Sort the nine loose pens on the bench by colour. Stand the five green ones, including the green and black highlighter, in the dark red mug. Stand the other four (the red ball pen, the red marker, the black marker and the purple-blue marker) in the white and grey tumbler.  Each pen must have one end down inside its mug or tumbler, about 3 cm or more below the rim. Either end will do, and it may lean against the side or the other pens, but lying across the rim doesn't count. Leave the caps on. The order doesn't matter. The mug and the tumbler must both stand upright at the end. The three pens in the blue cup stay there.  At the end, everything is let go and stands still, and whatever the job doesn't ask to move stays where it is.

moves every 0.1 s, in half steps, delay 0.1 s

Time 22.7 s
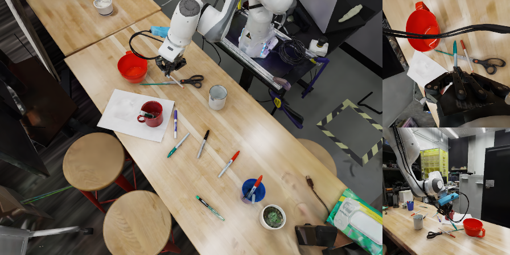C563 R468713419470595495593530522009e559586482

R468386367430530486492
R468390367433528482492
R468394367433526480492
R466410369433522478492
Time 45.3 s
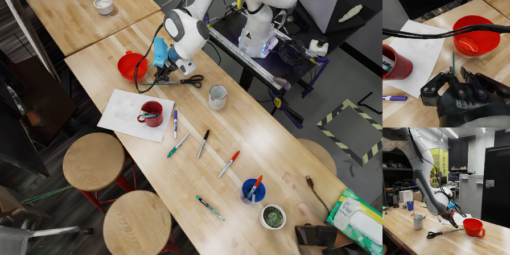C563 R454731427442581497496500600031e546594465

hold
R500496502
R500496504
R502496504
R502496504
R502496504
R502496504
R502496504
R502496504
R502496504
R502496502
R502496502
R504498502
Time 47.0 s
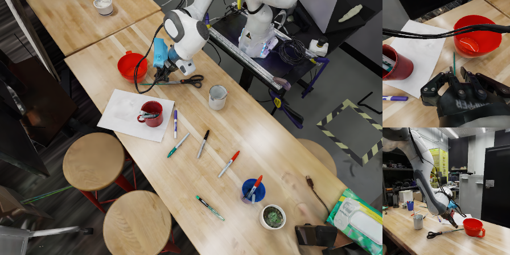C563 R454731427442581497496501600031e546595465

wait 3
R500510502
R502520504
R502534504
R502546502
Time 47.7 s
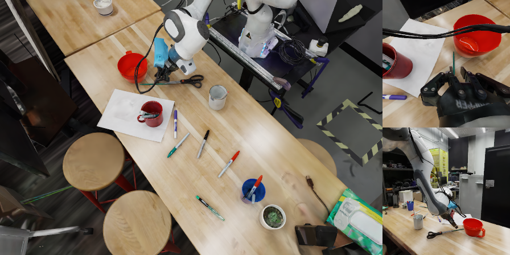C563 R454732427442581497495500600031e546595465

R500548498
R496546494
R490536490
R484530489
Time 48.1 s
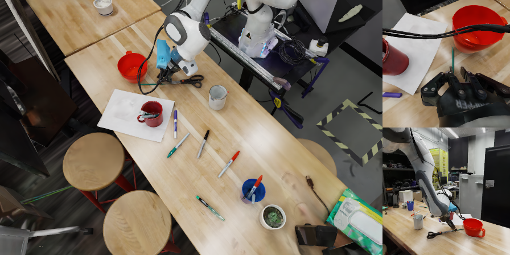C563 R457736429443582496494500600031e544596464

R484522489
R482518489
R484516491
R484516491
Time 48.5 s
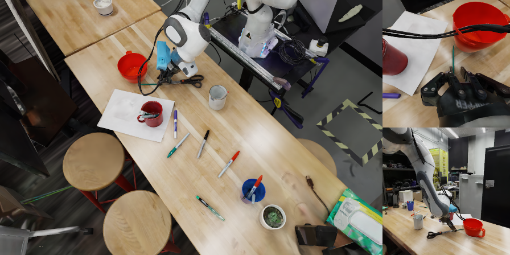C563 R457737429443582497495500600031e543597463

R486516492502502502470
R488516492502502502470
R490512494502500502473
R494508496500500502483
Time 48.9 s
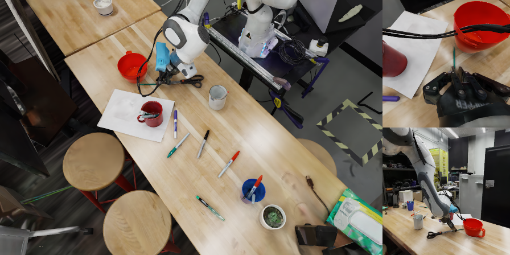C563 R455739428442582497495500600013e542598461

R500500500
R500500500500500500504
hold
hold
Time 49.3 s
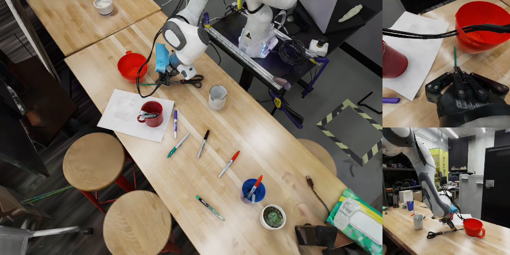C563 R455739427442581497495500600007e542598460

hold
R504500502500500498491
R504502502500500498491
R504502502500500498494
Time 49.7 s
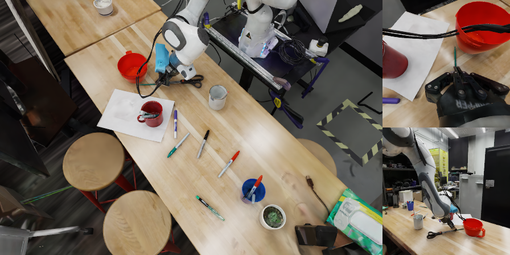C563 R455739427442581497495500600006e542598460

R504502502
R504502502
R504502502
R504502502
R504502502
R504502502
R504502502
R496498500
R490496498
R478496493
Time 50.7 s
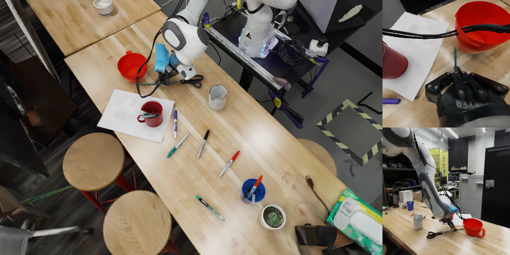C563 R455739427442581497496501600005e541599460

R466496491
R459492483
R455488475
R457478469
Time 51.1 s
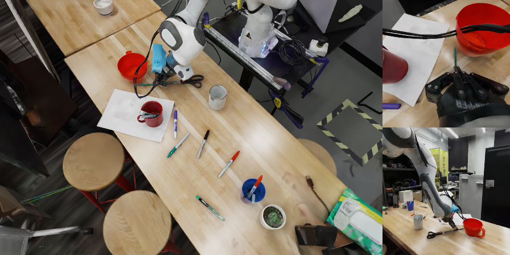C563 R451739426443582497496501600005e540599460

R461468465
R467460463
R475454463
R485428461502496504496
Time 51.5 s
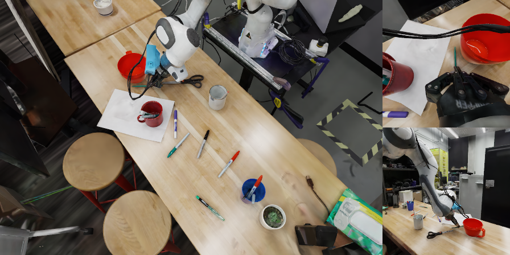C563 R446736421443582497497501600005e540600459

R495402462502496504496
R501396472
R510400486504498502496
R522418497504506496496
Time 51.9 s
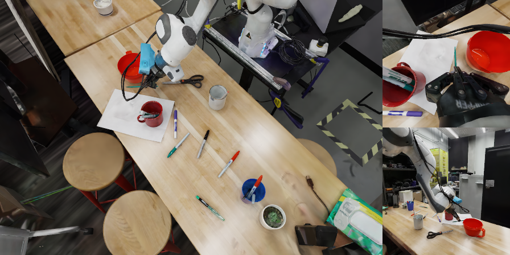C563 R442726414443582496496502600005e543598461

R528432501504512490496
R530440495505522482496
R530442491503532476496
R531442481499544466496
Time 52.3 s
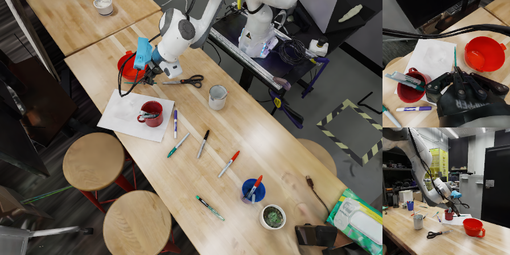C563 R443717412447585501505502600005e547594466

R527438473497554458496
R523438463492562452496
R519440455486566450496
R514446450480570449496
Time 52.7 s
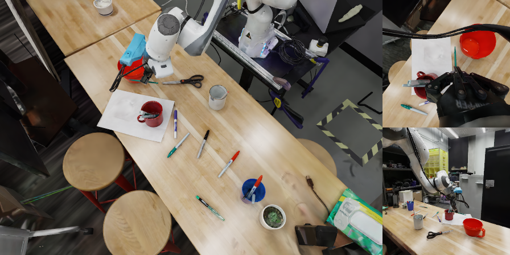C563 R447711409465593510531502595005e549593467

R508456448476572451496
R504464446470572453496
R504470444467574457496
R508470442463576461496
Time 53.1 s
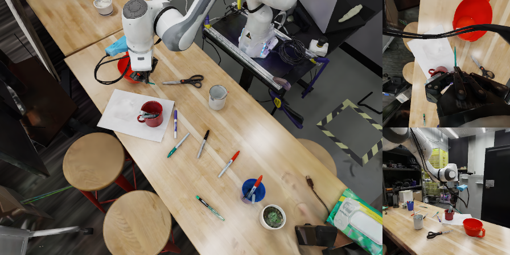C563 R450703402495600500568503574005e545595465

R512468442459576463496
R514464442455576467496
R518462445451576470496
R518460447449578476496
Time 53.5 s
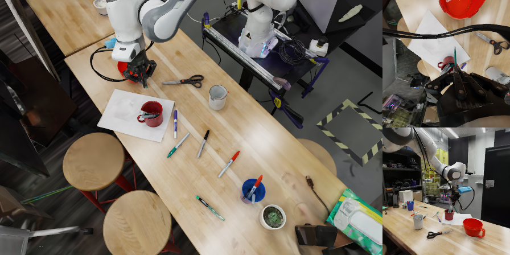C563 R450700393509596475591502542005e542596465

R524460451446578484496
R531462457446578490496
R539464461446578494496
R541474471456564499496
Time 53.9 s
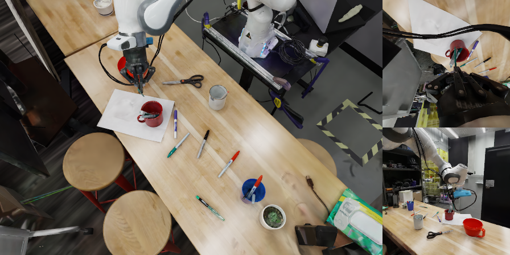C563 R448697385502586449600502507005e543595468

R541484479464552501496
R536496487478530501496
R528502491488516504496
R522498495494506504496
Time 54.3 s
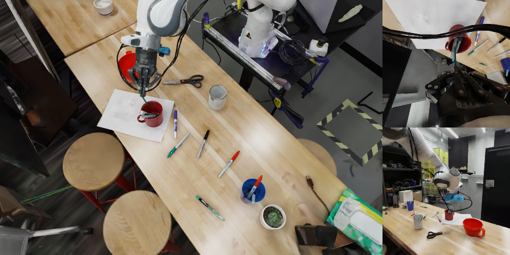C563 R450696380483573434597499474005e548592470

R518492497
R516488497
R516488495
R518488495
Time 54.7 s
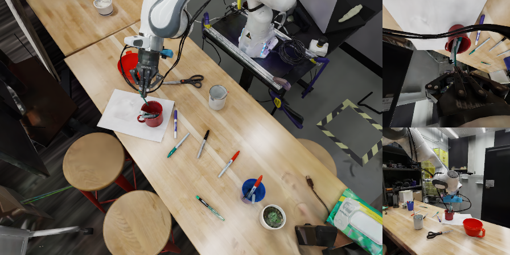C563 R450697380480571433595499470005e548592470

R518488495500494502496
R516488497
R514488498
R508492502
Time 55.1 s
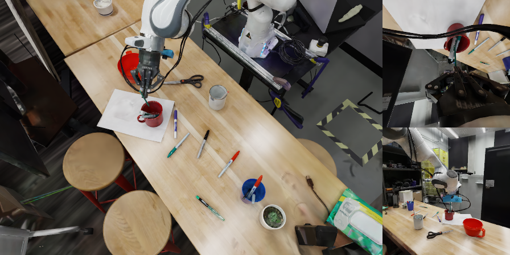C563 R452697379480571433596499471005e549592470

R504496504
R500500506
R498502504
R498504502
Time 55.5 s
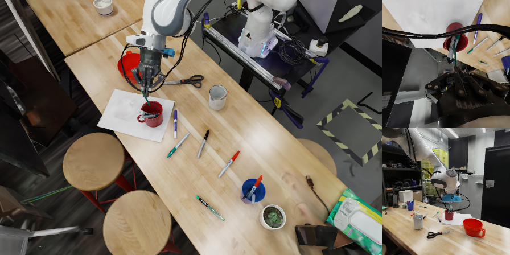C563 R453695379480571432596500472005e550591471

hold
hold
R502502496
hold
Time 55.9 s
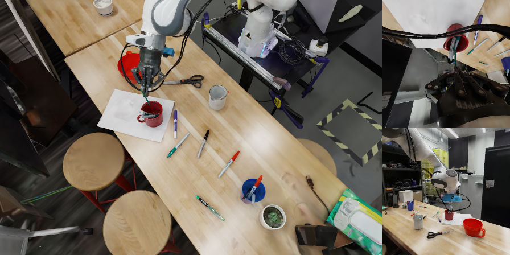C563 R453695380480571433596500472005e550591471

hold
hold
hold
hold
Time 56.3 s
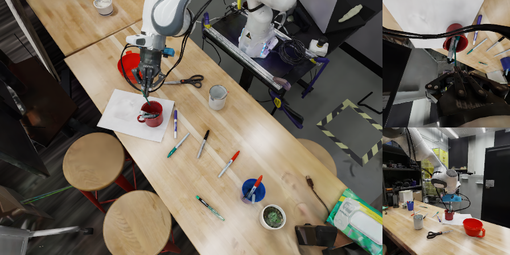C563 R453695379481571432596500473005e550591471

R498508496
R496514492
R496532490
R496550486
R494566486
R492574486
R488578486
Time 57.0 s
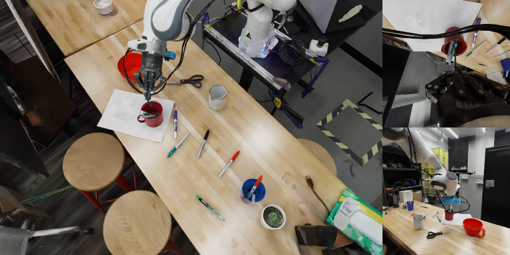C563 R454701379483572433596498473005e548592469

R484578485
R482568485500502506496
R480558487500502506496
R478542489500502506496
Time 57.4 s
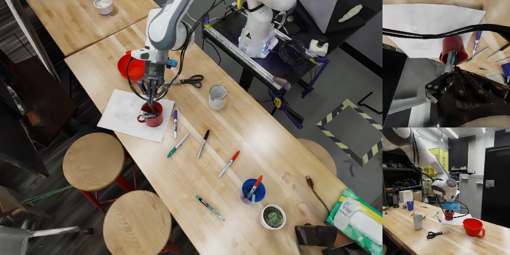C563 R455712379484572433596497473005e544596464

R478528491498504506496
R478516491498504506496
R480508493498504506496
R480504493500502506517
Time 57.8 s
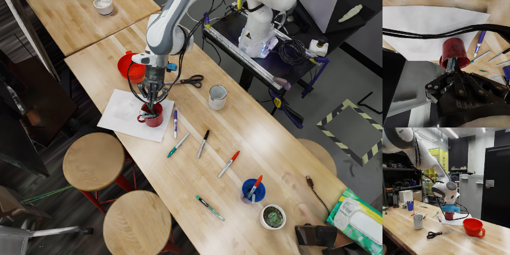C563 R455716378484572433596497473005e542597462

R482504493500502506517
R482504493500502506516
R484506495500502506506
R486506496500502506500
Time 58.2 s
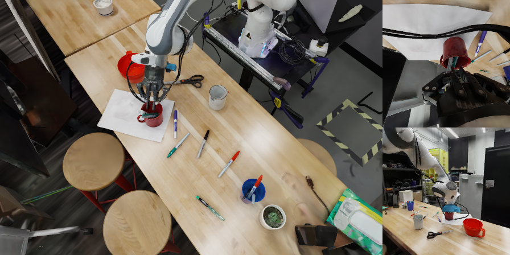C563 R454716378483572433596498473022e542598462

R490506498
R494504498
hold
hold
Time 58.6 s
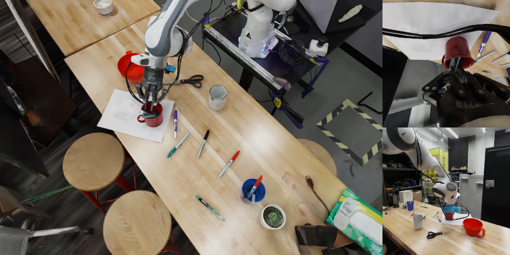C563 R453717378481571433596500473022e541598461

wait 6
R508488504502502498500
R514476508504502498500
R528466505512504494500
R544460501518506493500
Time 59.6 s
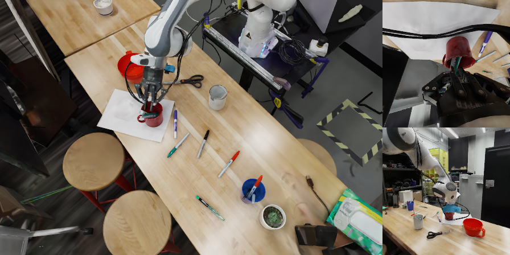C563 R452716378480572433596501472022e541598461

R566460492526510489517
R581466485530512487517
R585476479535514485515
R581486477537516483506
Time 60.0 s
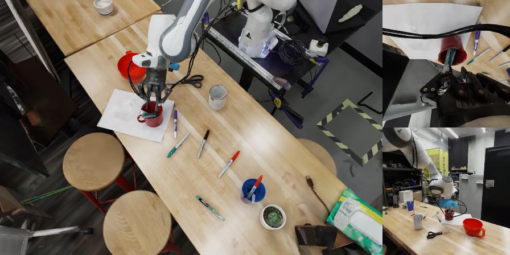C563 R458712374481580443595501470037e546596462

R571500476537520483500
R561510474537522483500
R553520468537522481500
R539528461537524479500
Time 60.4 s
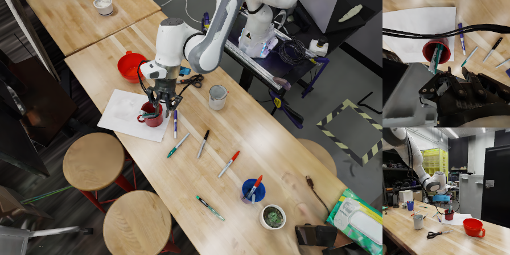C563 R467710368482589457593501465040e551595460

R524538447539524479500
R510548436543526479500
R500558428547524480500
R493564420549524480500
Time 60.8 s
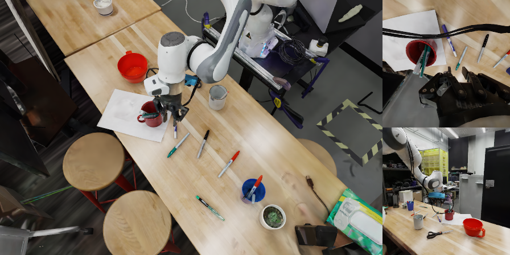C563 R476714359491596475590497456040e552600452

R489564422551522480500
R485564423551522482500
R484562433549518484500
R482560443545516485500
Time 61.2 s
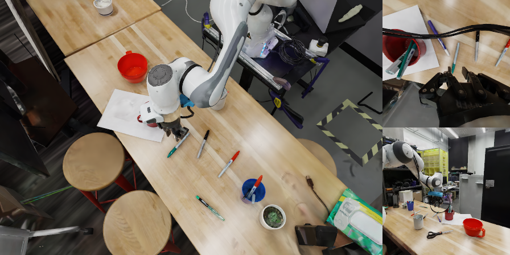C563 R479721347504600495585494448040e547614437

R481556459538514489500
R481550471532512493500
R485544483526510497500
R488536494520510499500
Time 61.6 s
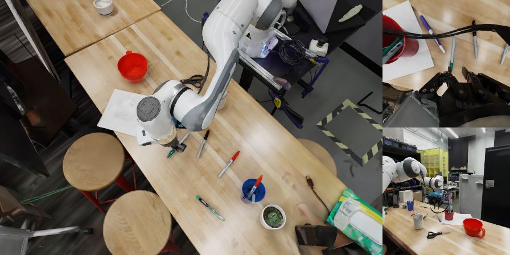C563 R479729341512599509583495445040e541632427

R490522500516508503500
R492510504512508504500
R494500508512508504500
R496496512510508504500
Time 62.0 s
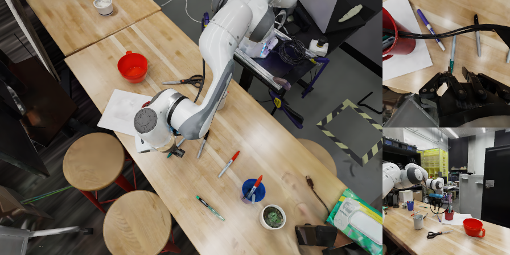C563 R478733339513598512583496444040e538641425

R496496514512508502500
R495498516512508502500
R496500514510508504500
R496504508506504504500
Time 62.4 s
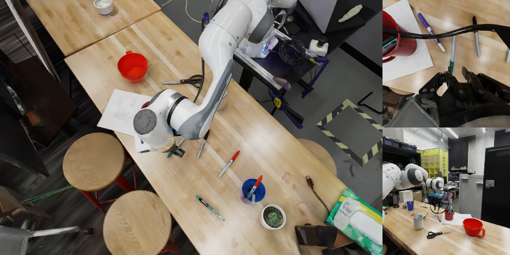C563 R478732340513598515582498443040e537642424

R500504504
hold
hold
hold
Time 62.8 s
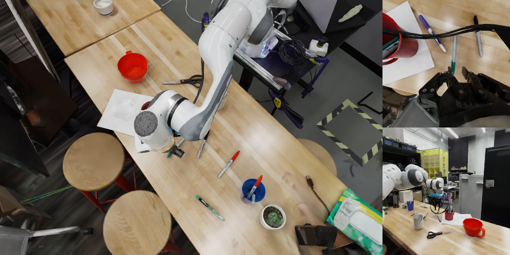C563 R477733340512598517581500441040e537643424

hold
R504506508500502500500
R503516516
R505528520500504500500
R507538524
R507534518
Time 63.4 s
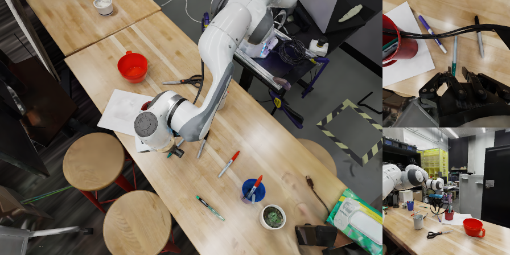C563 R478734341512598517581500441040e537643424

R510528514
R510516508
R508508506
R506502504
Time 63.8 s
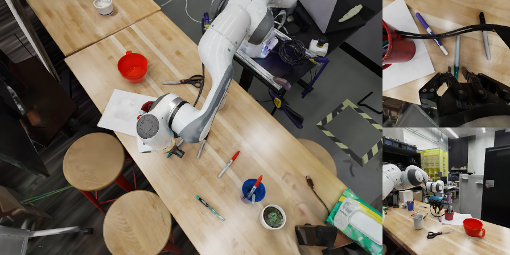C563 R478740343512598518580501440040e537643424

R506498504
R506498504
R506498504
R506498504496502500461
R508498508498502498461
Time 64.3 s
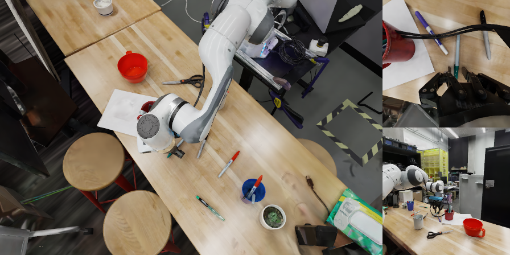C563 R477740343511598517580501440038e538643424

R510502512500502498464
R508506512500502496473
R506510510500502496483
R504510506500502498489
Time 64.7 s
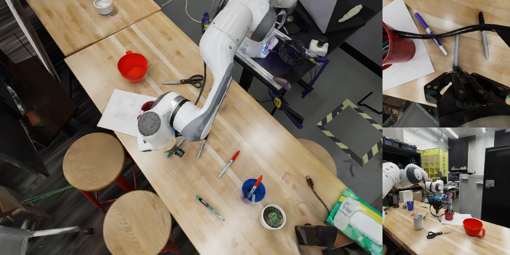C563 R478739343511598516580501440012e539640424

R504508504500500498489
R502508502500500498489
R502508502
R502508500
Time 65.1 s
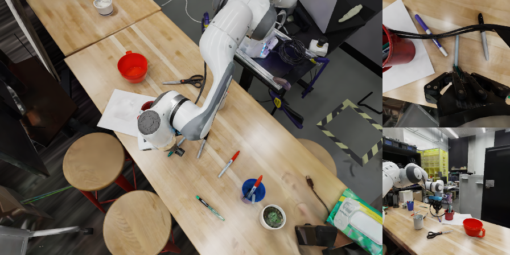C563 R478739344512598516579500439012e539639425

R502508500
R500508500
R500490500
R500472502
R498460506496498502490
R496446510492496506490
R487428520482492513490
R483414531473488519490
R480402549465484525490
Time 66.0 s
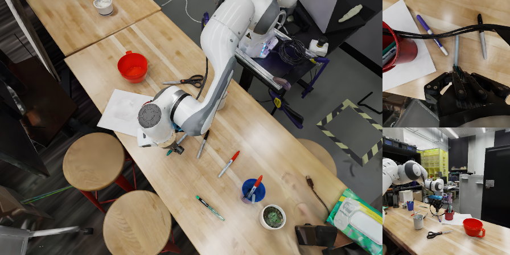C563 R478736343510599512579499439011e540635426

R480394565461482529490
R486392576459480531490
R489392580459478529490
R491390580457474529490
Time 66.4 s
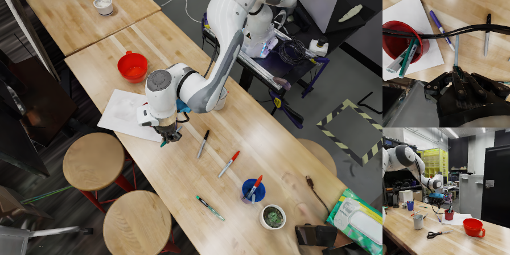C563 R472723348494599489583499445011e547613438

R490388574455472527490
R488394566457474523490
R484400558459476521490
R476408549461478521490
